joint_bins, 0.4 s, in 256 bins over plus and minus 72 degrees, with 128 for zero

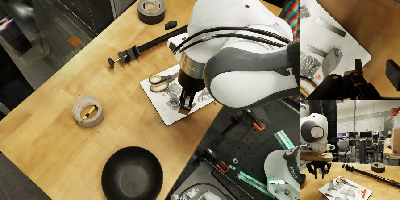R joints 28 -16 -7 -155 10 137 -22, 355 162 119, -6 12 -99, -57 81 13, 32. Camera 220 401 656, 35 -29 -89, -64 -77 0

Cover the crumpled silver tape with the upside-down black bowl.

137 140 139 140 137 131 145 104
